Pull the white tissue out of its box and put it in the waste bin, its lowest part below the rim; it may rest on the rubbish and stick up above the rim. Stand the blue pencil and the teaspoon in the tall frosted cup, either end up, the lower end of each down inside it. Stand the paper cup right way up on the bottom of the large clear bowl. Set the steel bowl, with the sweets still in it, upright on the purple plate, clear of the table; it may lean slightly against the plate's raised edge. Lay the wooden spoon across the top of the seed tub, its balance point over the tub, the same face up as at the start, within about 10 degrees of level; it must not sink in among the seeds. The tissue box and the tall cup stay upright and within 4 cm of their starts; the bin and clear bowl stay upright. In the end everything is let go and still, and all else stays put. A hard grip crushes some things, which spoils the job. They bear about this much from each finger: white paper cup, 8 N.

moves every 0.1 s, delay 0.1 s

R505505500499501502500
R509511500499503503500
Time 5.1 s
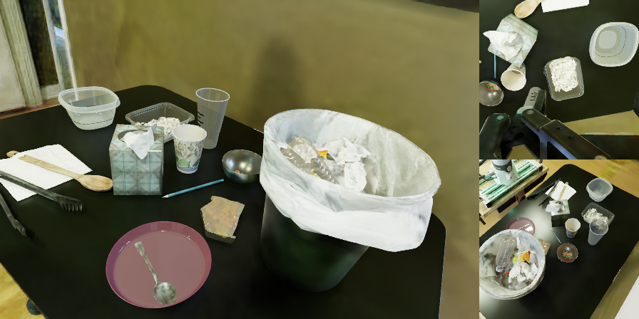C533 R419500413507599515431494572088e375437290

R522526500497507508500
R534540500496511512500
R546554502495515517500
R554563504494517520500
R557567507494518521500
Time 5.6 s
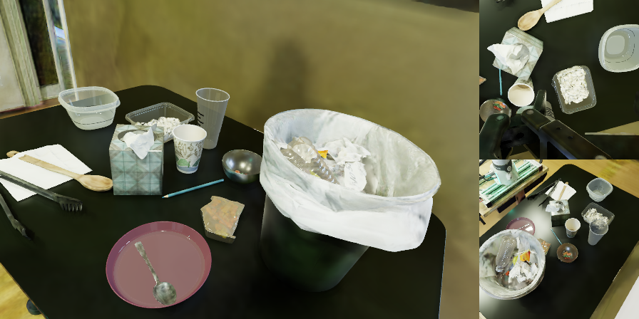C533 R430514411495600508442491581088e383436298

R558567509494518521500
R557564512494518521500
R557562513495518521500
R557562514495518521500
R558562513494517521500
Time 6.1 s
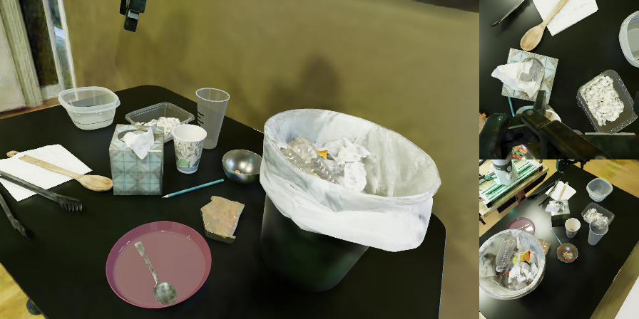C533 R449538410474596503464488592088e400438315

R557562512494517522500
R557561511494517523500
R558561511494517523500
R559561512493518523500
R559560512493518522500
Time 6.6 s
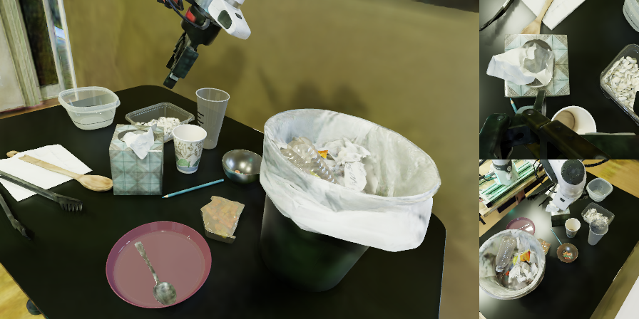C533 R472566411449586504491490599088e427456334

R558559513493518522500
R551552513494516520500
R546544513495514517500
R535530513496510513500
R525518512497507509500
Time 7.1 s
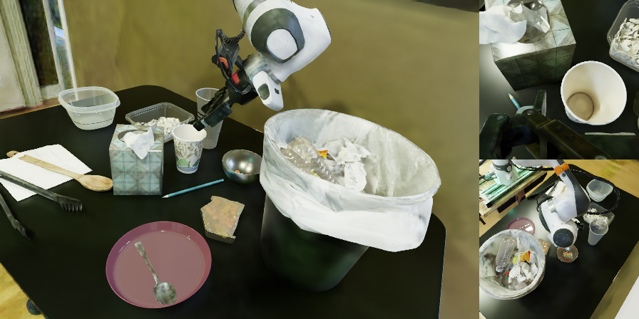C533 R488586411433574509510498599088e448480341

R515505512498505506500
R508497511499503504500
R504492509500502503500
R502491506
R501492505
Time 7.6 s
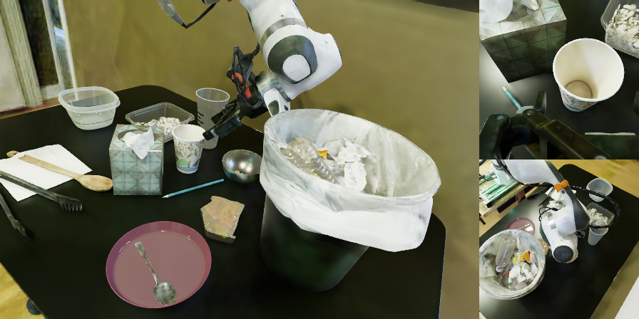C533 R493590413430571510513500599088e453493343

R500493504500502502500
R500495503
R499498501
hold
hold
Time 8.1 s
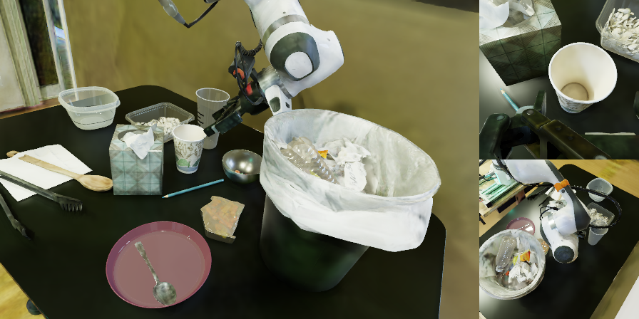C533 R493589414429570510515500599088e453493343

hold
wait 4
R498506500
R496513500
R490531502
R484547503
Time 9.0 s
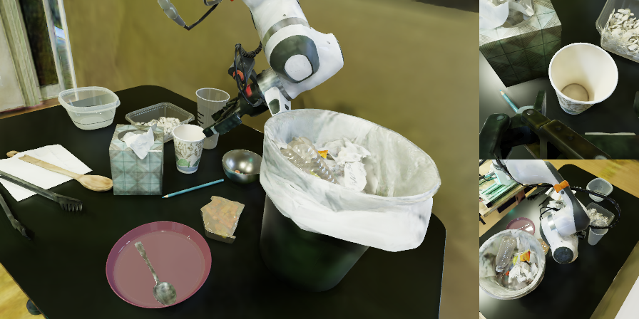C533 R492590414428569511515501599088e454495343

R480549504
R477545505
R480532504
R484521503501499497500
R489514502501499497500
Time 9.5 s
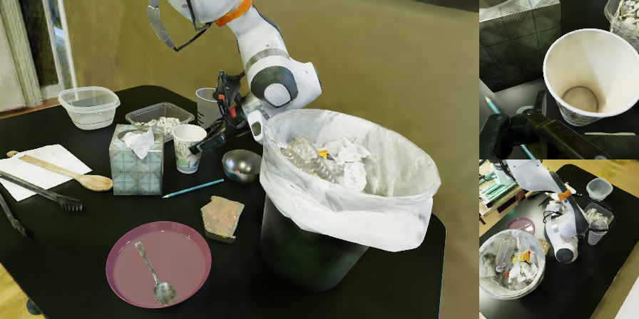C533 R484605416427567511516502599088e453498345

R491511500502499497500
R495507499502499497500
R497505498502499497500
R499502498502499497500
R500501498502498496500
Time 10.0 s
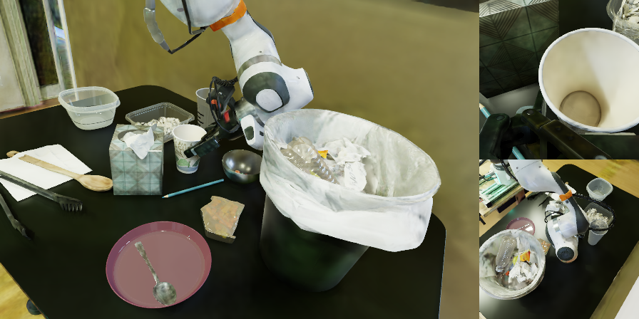C533 R482608416427567511517502599088e453498346

R500501498502498496500
R500501498502498496500
R499500498501499497500
R498499497
R499499497
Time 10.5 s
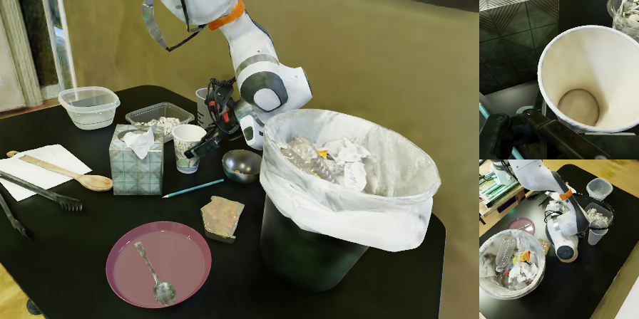C533 R482608417428569512516500599088e452496346

R500499497
R501500498
hold
R501502501
R500502501
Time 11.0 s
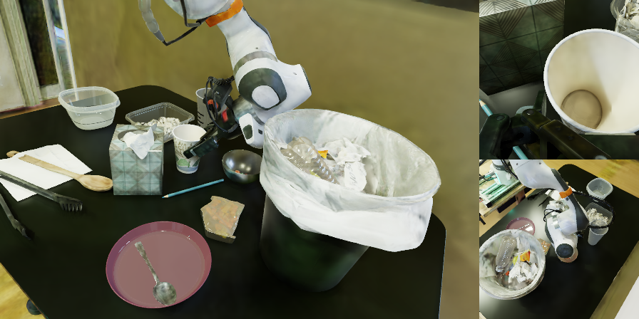C533 R482607415429570511516500599088e452494346

R500502502
R500502502500500500494
R501501501500500500494
hold
hold
hold
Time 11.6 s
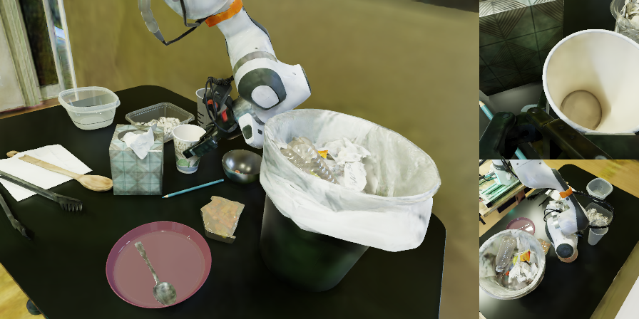C533 R482607416429570511516500599082e452494346

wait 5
R498497502
R496493502
R493486502
R491480502
R495470499
R497462494
R502453488
R505447482
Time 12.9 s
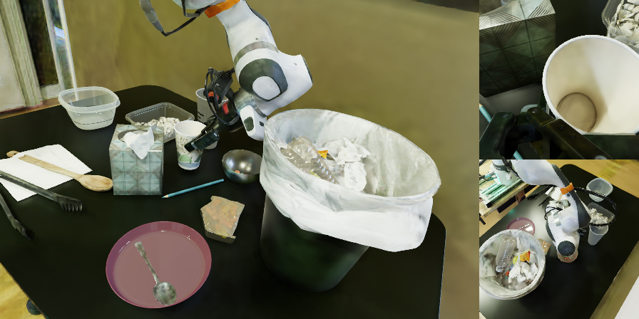C533 R483601418430571512515498599082e451491345

R504453481498500503500
R502462481497501503500
R498476485497501503500
R494487488497500502500
R492492490497500502500
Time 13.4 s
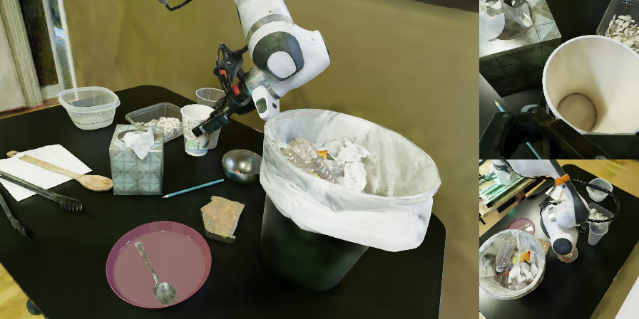C533 R487589415430570513516497599082e450485343

R491494491497500502500
R492493491497500502500
R492492492497500502500
R493492493497500501500
R496493494
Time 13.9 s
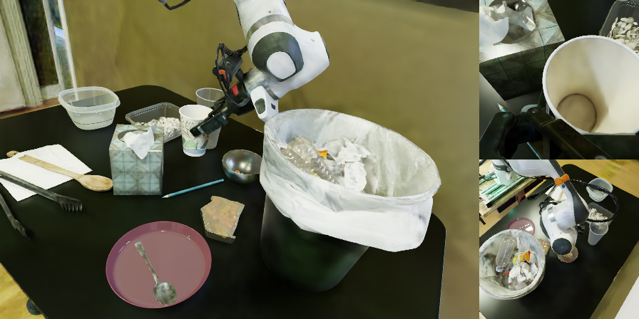C533 R485589414429569512516499599082e450484342

R498496495
R499498497
hold
hold
R501502501
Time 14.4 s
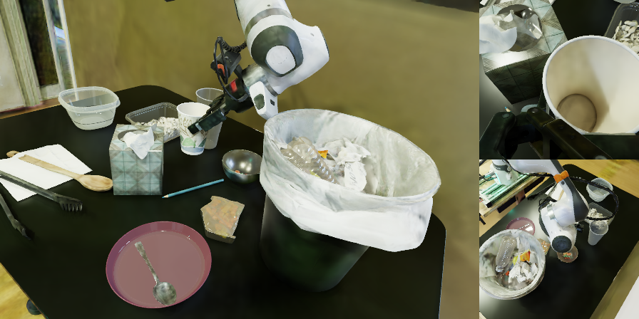C533 R484587412429570511516501599082e449482342

R501502501
R502502501
R501502501
R501502502
R501502502
R501502502
R502502501
R502502501
R500496502
R498489503
R492470507
R486451510
R472433515
